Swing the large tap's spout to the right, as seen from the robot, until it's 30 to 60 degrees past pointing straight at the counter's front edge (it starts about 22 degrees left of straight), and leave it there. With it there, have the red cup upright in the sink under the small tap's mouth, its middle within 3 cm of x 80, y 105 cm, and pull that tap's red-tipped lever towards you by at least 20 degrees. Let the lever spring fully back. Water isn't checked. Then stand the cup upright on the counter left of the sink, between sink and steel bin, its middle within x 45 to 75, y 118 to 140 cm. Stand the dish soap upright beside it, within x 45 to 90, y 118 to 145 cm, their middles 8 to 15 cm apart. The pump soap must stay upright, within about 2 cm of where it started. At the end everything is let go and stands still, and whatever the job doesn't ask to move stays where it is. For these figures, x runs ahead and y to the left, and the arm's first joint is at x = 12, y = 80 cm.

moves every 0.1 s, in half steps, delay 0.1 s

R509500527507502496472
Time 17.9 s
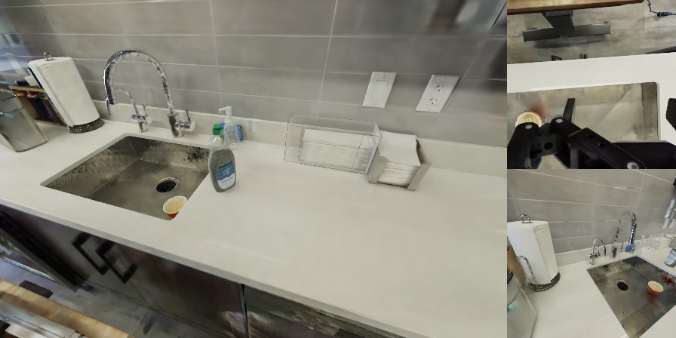C538 R349533365490598480407498537089e348453260

R518500557516504491472
R527500582522506488474
R534500592523508484484
R536498597523510484494
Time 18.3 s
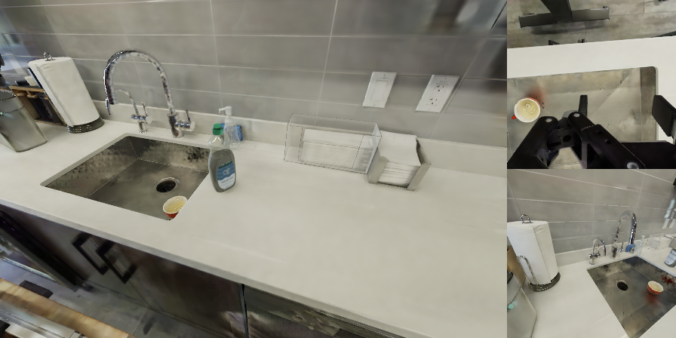C538 R351534374493599490408497539060e348453262

R538496599525510482500
R539496600525510482500
R538496599525510482500
R538494599523510484500
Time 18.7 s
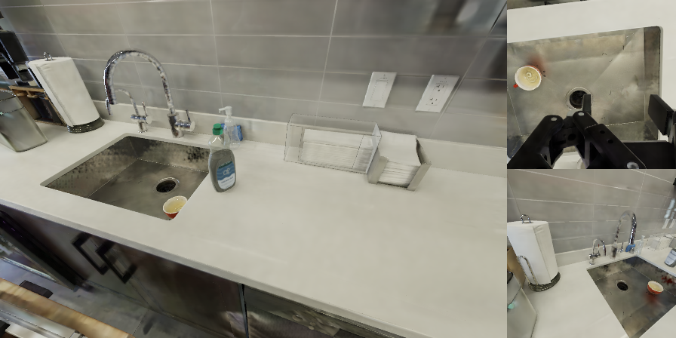C538 R356534388500600504409499542061e348452266

R536494600523510484500
R538494602523510484500
R538496602526510484500
R538496602526510484500
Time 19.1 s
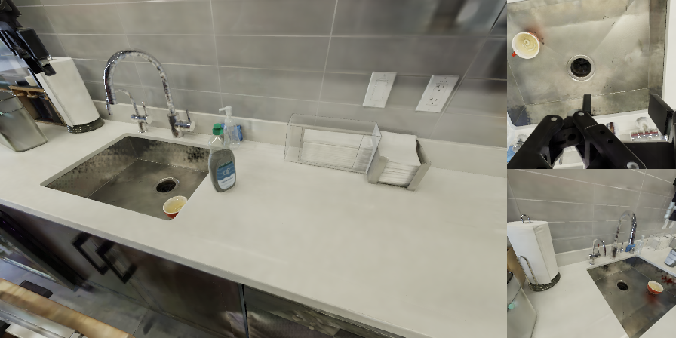C538 R361533402508598516411500546061e349452272

R538496602525508485500
R538496602525508485500
R536496603525510485500
R536496603525510485500
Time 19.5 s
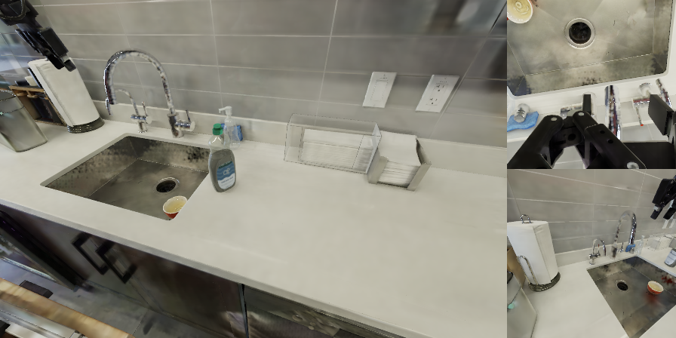C538 R365533415516594529413500549061e350451278

R536498603525510485500
R538502599522508488500
R541506596519508488500
R545514589514506492500
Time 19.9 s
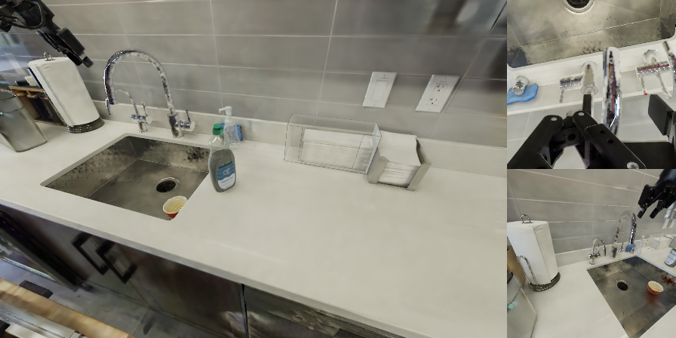C538 R370534428524589539415500552061e353452287

R548520584509504495500
R551526578506502497500
R553530574
R555524553503496500500
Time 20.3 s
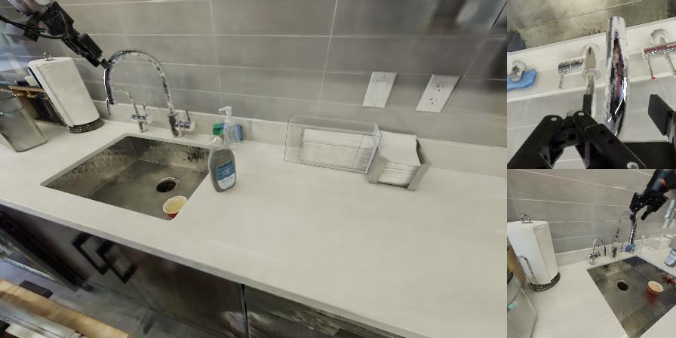C538 R377538439526587542415500553061e357454296

R557518529503490500500
R561508503501482499500
R561500484501476499500
R568498470500468500500
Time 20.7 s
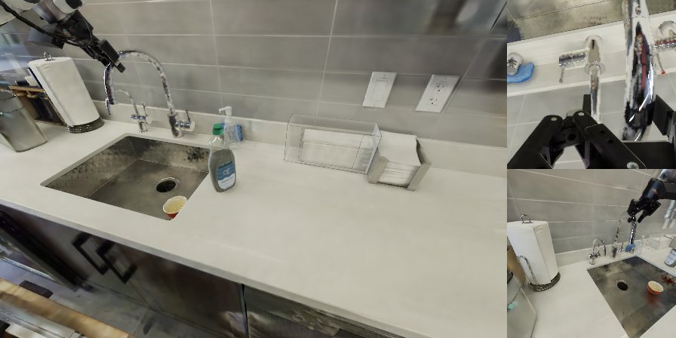C538 R385540442523587544412499548061e359455299

R576498456501464499500
R592498452500460497500
R599496451502458496500
R602496459502456496500
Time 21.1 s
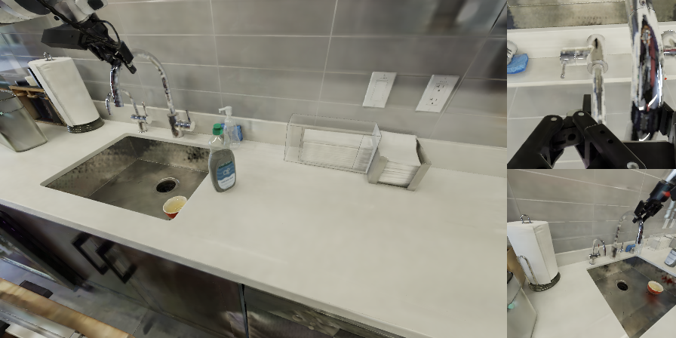C538 R395541438513587547405498530061e361454298

R602496468502456496500
R600496481502456496500
R599498492500454497500
R590500506499456499500
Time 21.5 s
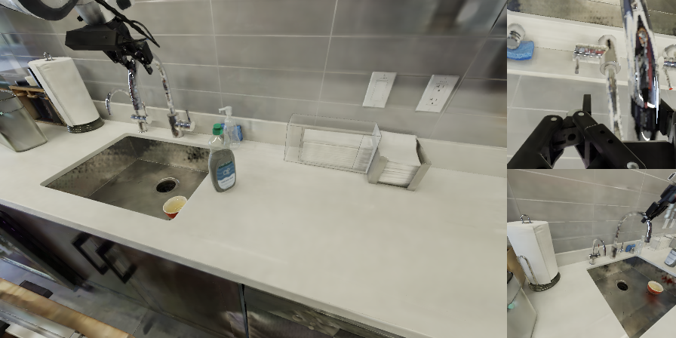C538 R410541433505587550400500510061e364455298

R582500517500460500500
R571500524500466500500
R549500523501474501500
R540500523501478501500
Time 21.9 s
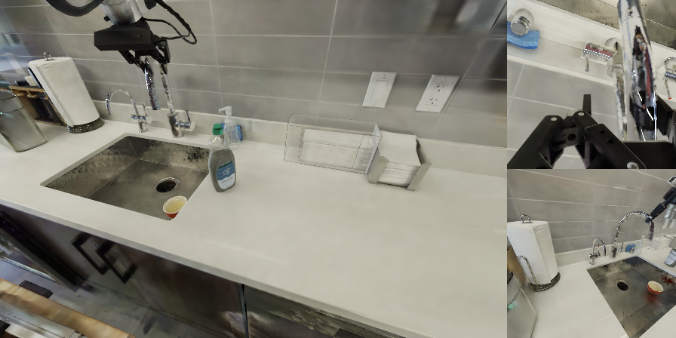C538 R420541434497587549400500493061e368456301

R532498522501482501500
R530498521501484501500
R532496519501486501500
R531496518501486501500
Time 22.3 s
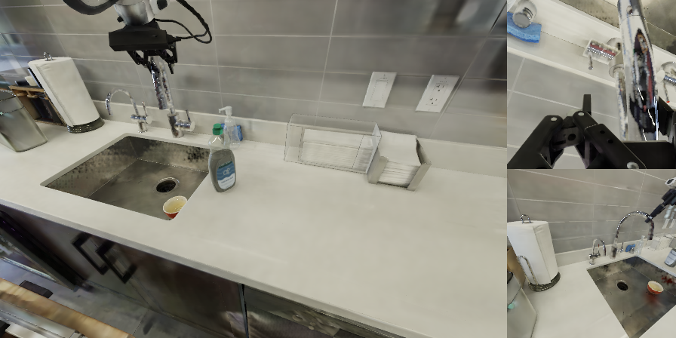C538 R423542436493587549401501485061e371458304

R531496518500486503500
R529496517501488504500
R529496517503488503500
R524494516503492503500
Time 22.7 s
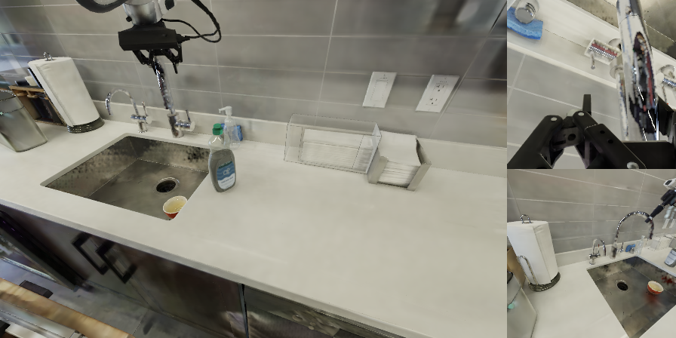C538 R426542437491587548402500480061e373459306

R517494512501494501500
R511494509
R510494507
R508494506
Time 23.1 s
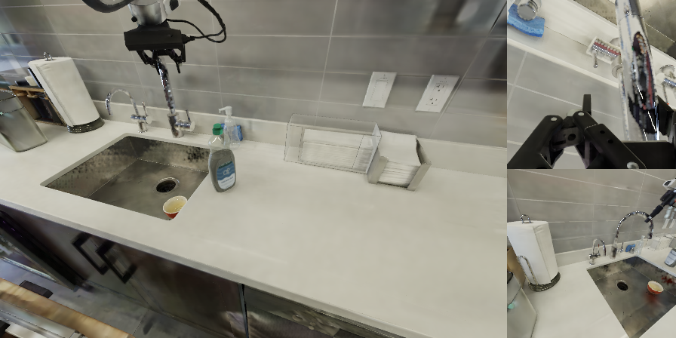C538 R427542438490587548402500479061e374460307

R508494506
R508494506
R507496504
R506496503
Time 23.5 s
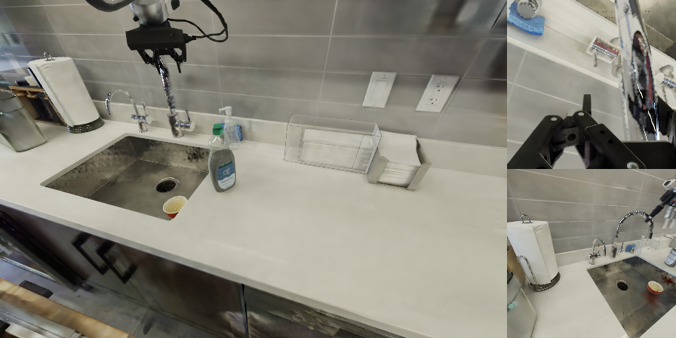C538 R428542439489587548403500478061e375460308

hold
hold
hold
hold
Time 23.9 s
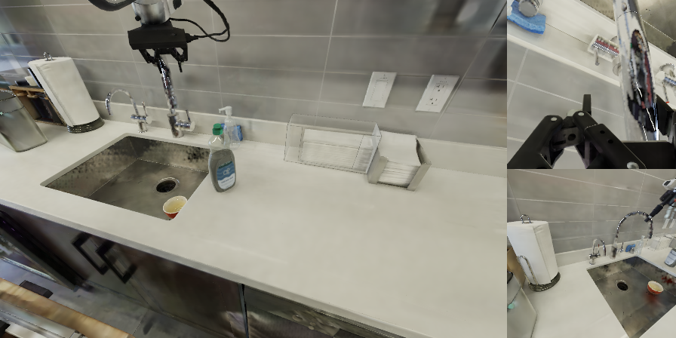C538 R428541439489587548403500478061e375460308

hold
R497502497
R497502497
R497502497
R497502497
R497502497
R505498470
R515496442
R523494416
R526492396
R521494390500504500500
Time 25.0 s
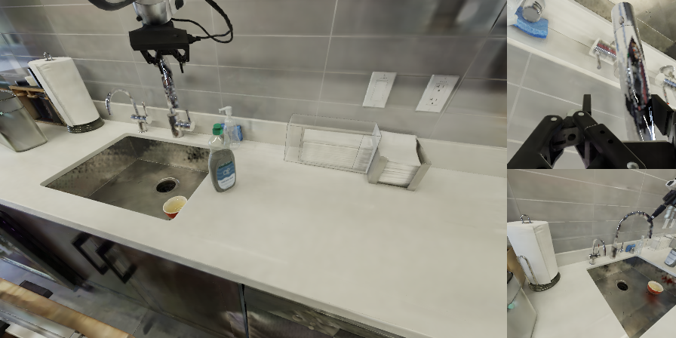C538 R433541431488586549402499478061e374459304

R511498394499506501500
R499512405497514503500
R489522415497520503500
R483536429497530506476
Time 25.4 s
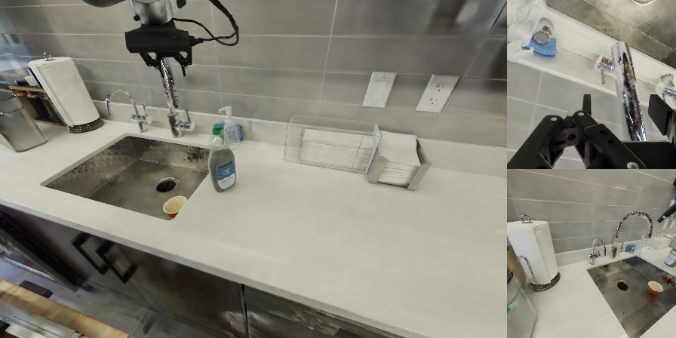C538 R436542421489586549402498483061e371456299

R482548440498540507476
R479558448497548508478
R476564457497552508489
R472564461497554508500
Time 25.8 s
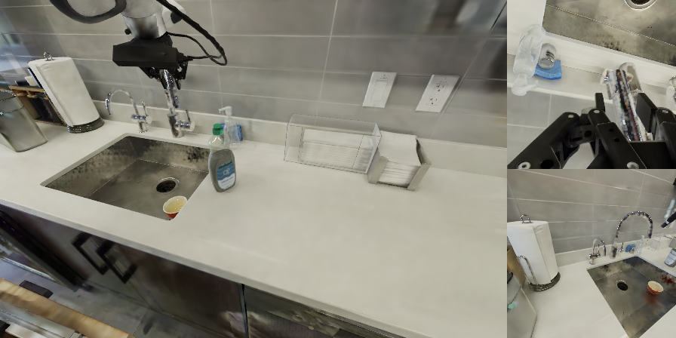C538 R435550414495587549400493503036e369455295

R470564465498556510500
R470562465498556510500
R471560464498556510500
R471560464498556510500
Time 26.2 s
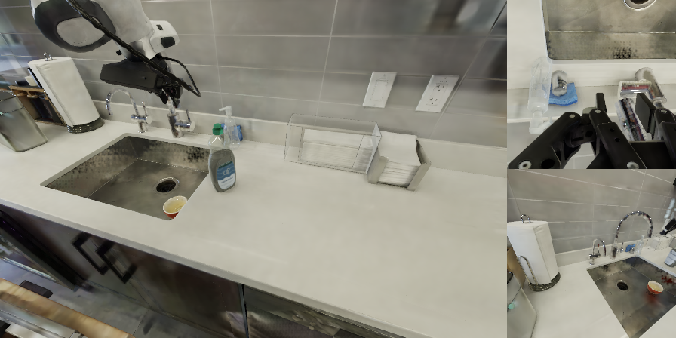C538 R433560410503588548405487529037e367454295

R473562465497556508500
R474564464497556508500
R476568465497556508500
R476572468497554508500
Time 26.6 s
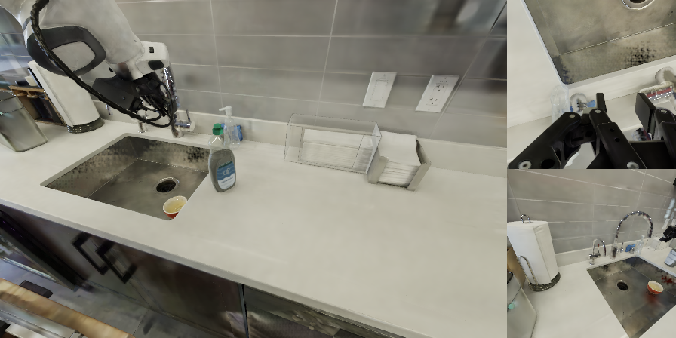C538 R430570405510589545418482555037e367455296

R477574470497554508500
R477576472497554508500
R477578472497554508500
R477580472498554510500
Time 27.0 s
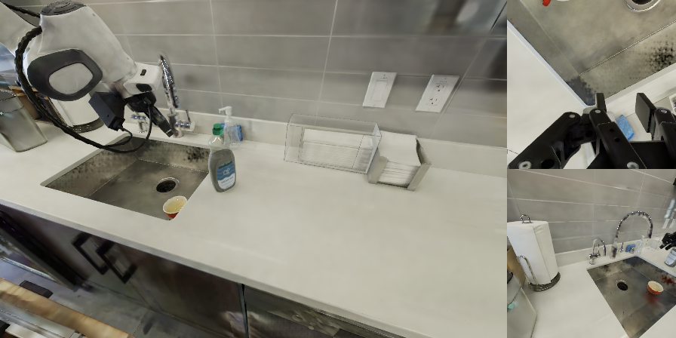C538 R428581400517591538437480575037e368456299

R475580471500554508500
R474582472501554510500
R471582475501554510500
R468584475501552510500
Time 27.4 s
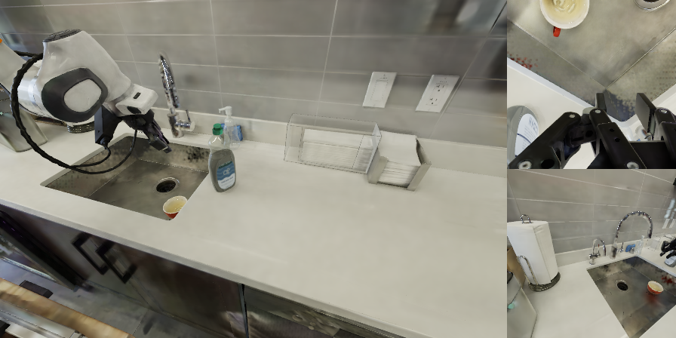C538 R426593395522593531462479590037e370458305

R468584478501552510500
R470584476501552510500
R472586476501552510500
R474586475501552510500
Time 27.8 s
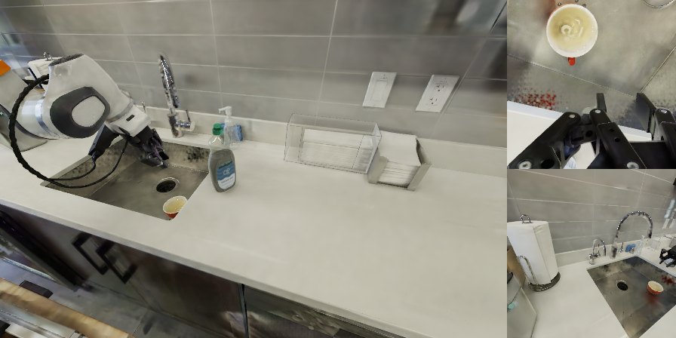C538 R422605390524594523489479597037e368462314

R475586474501552510500
R475586474501552510500
R477586475500554508500
R475586477500554508500
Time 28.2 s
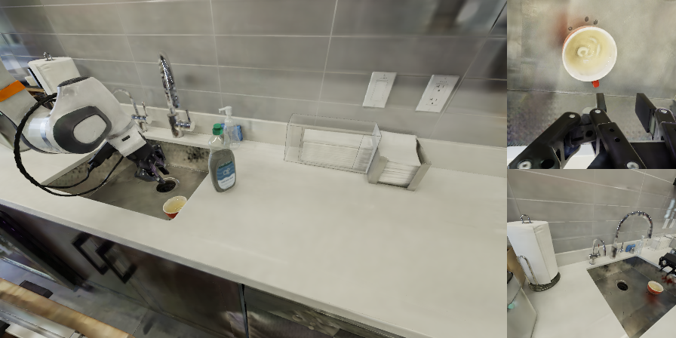C538 R420618384524596515516481597037e366467323

R472588482501554510500
R478564494501538507500
R482560495503534506500
R486554497503532506500
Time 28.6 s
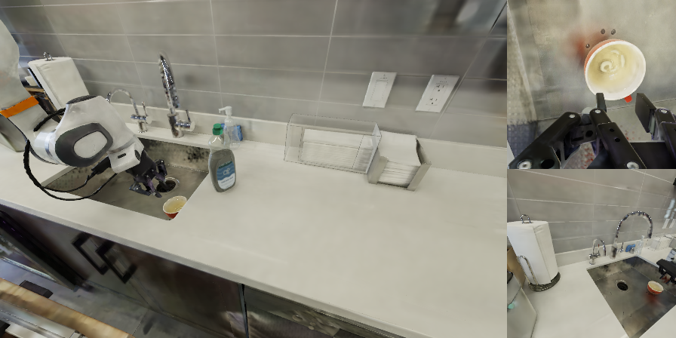C538 R417629380522597508540484590037e365473331

R487552495503532506500
R489538500501524504500
R490534501503522503500
R489530502503520503500
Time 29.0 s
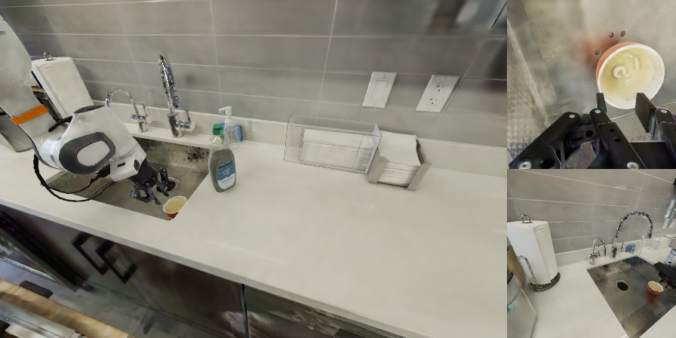C538 R416634378521598505550485585037e365477334

R487528501504518504500
R487528501503516506500
R487526501501514504500
R490524501503514503500
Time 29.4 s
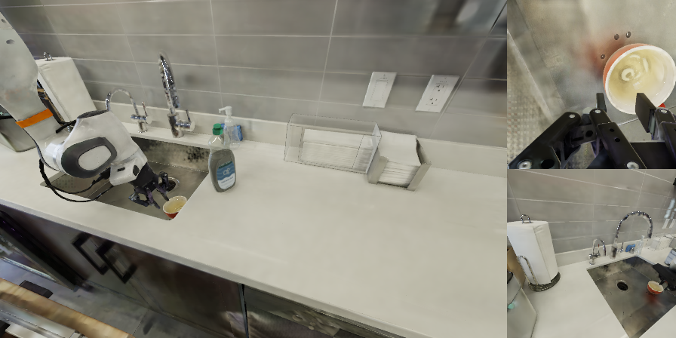C538 R415638377520598503557486581037e366479336

R489522502503514503500
R487520504503512503500
R489516505503510503500
R490510507503506503500
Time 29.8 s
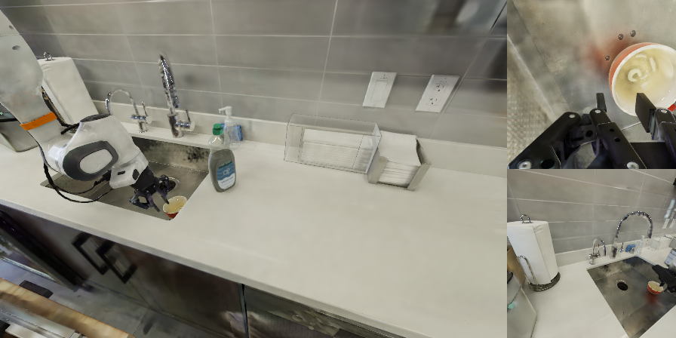C538 R415640376519598502561487578037e367480337

R491506508
R491504508
R491502508
R490502507
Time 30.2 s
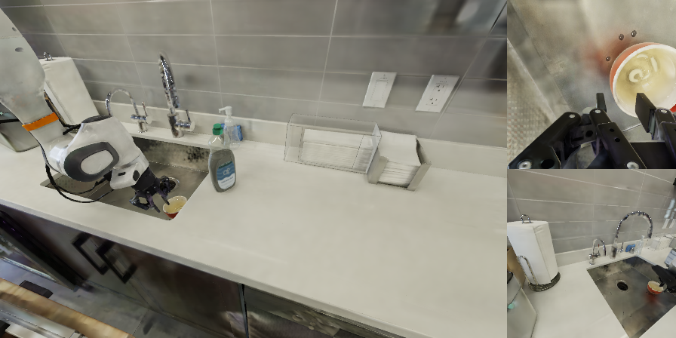C538 R415641376518598502562487577037e367481338

R490502507
R494502505
hold
hold
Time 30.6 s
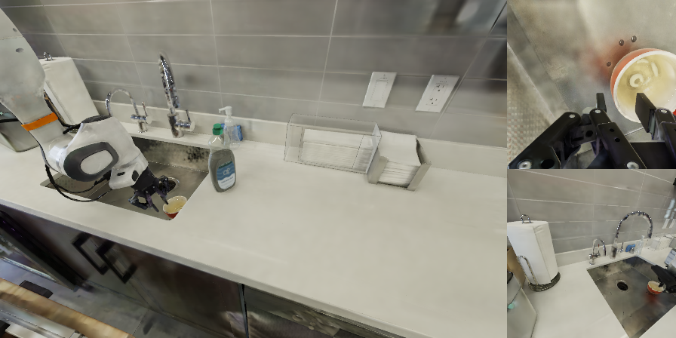C538 R413641377518598503563487576037e368481338

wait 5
R503516503
R505530506
R508546509
R511554509
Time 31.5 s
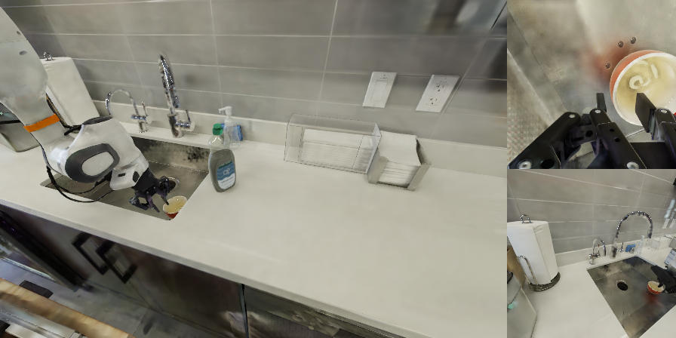C538 R414644378518598503563486576037e369483339

R514562509
R515566508
R512552507
R511538506
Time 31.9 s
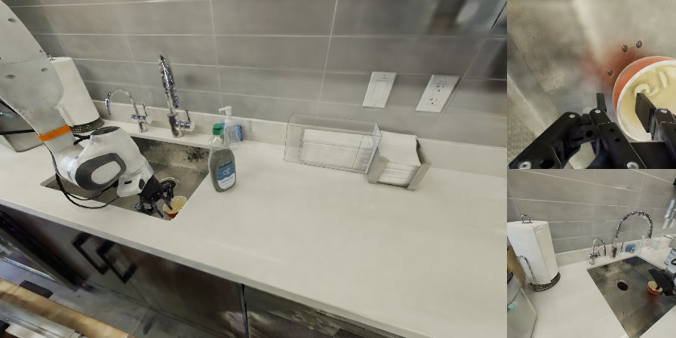C538 R415652378518598503563486576037e371490343

R507522504499498499464
R503508506500498500464
R501502504500498500466
R501498504500500500477
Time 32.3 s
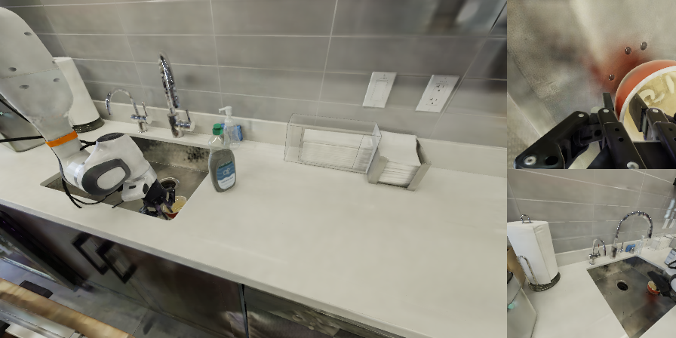C538 R416655379518598503563486576015e373493345

R501498501500500500486
R501498501500500500494
R501498501500500500494
R501498501500500500494
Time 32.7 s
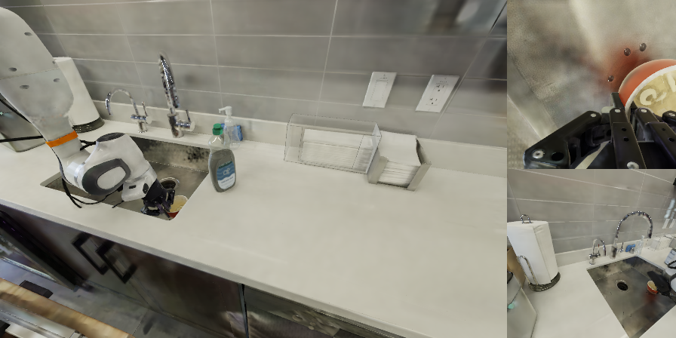C538 R416655379518598503563486576007e373493345

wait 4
R500478497
R497460494
R497440491
R495424486
R492432483
R488446481
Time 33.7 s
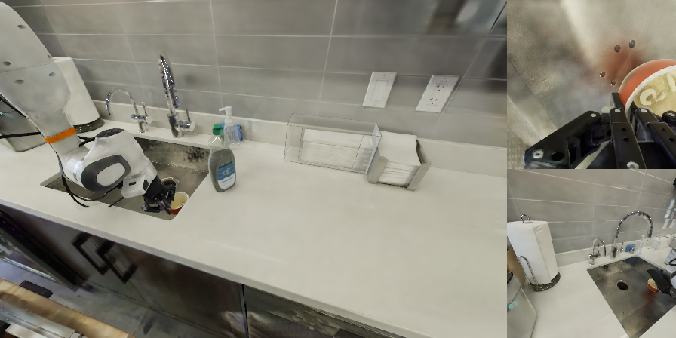C538 R417650380519598504564485576007e372490343

R485464481
R486476483
R489482483
R492484488
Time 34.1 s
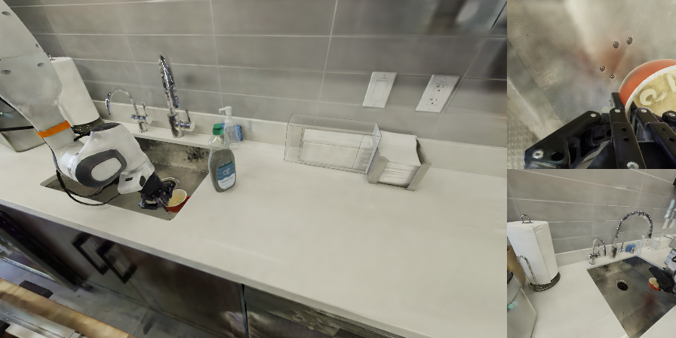C538 R416647378518598503563486576007e371486341

R495486494
R499490499
R500494500
R503500500
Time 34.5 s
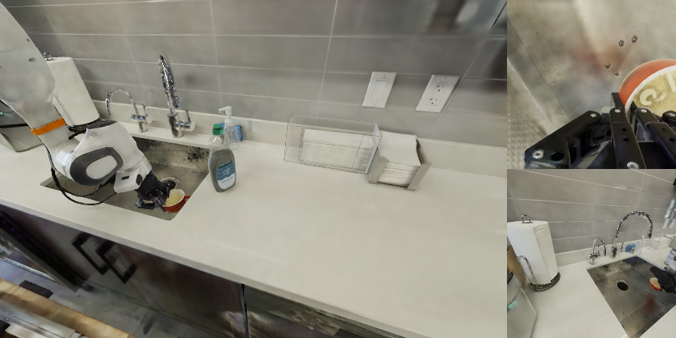C538 R415645377518598503563486576007e369484340

R503502500
R501504501
R501504501
R501504501
R501504501
R501504501
R501504501
R501504501
R485506525500484500494
R467506547500468500494
R451506568501454499494
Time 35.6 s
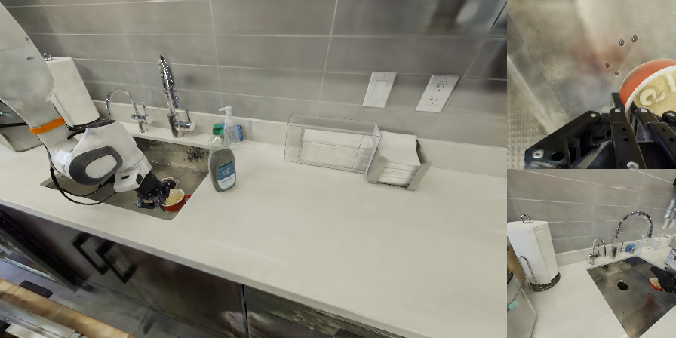C538 R414645379518598503559487580007e369484340

R441508580501448499494
R441510583501444499494
R443512583501444499494
R448514582501444499494
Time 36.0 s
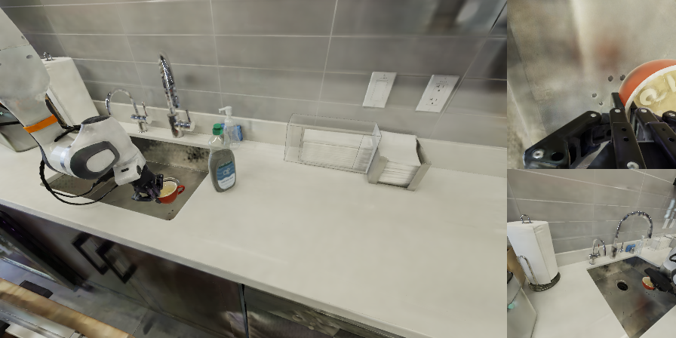C538 R405644389516598508536486592007e366485341

R448514582501444499494
R448514582499444499494
R445514582499444499494
R445514582499444499494
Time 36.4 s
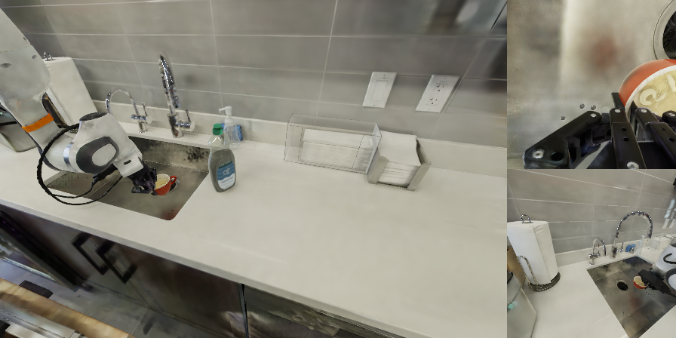C538 R397645400513598513510486599007e365486342

R442514582500444500494
R442516582500444500494
R444516580500444500494
R446518580500444500494
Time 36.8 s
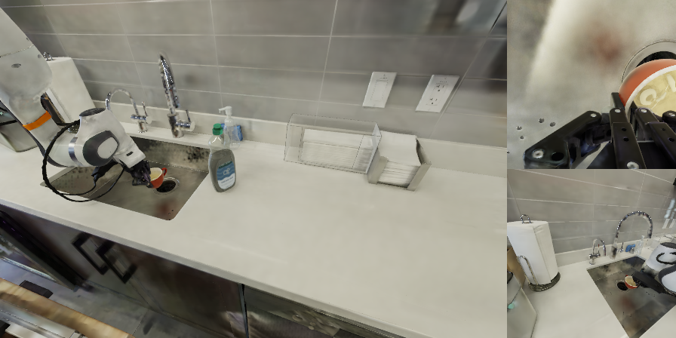C538 R388645412510598516482486597007e365489344

R446518580500444500494
R448518582500444500494
R446518583500444500494
R446518583499446501494
